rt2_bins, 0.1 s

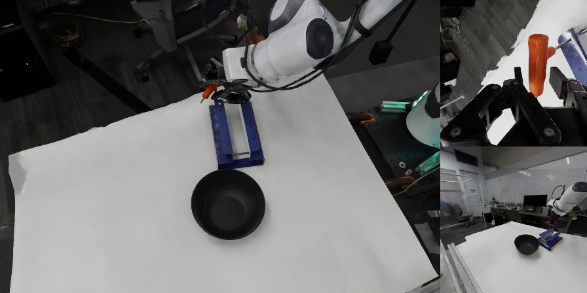R 625 -146 145, 49 -44 -75, -56 50 -66, 40. Camera 745 427 840, -13 -50 -86, -97 25 0

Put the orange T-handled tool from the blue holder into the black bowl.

0 128 128 128 128 128 128 255
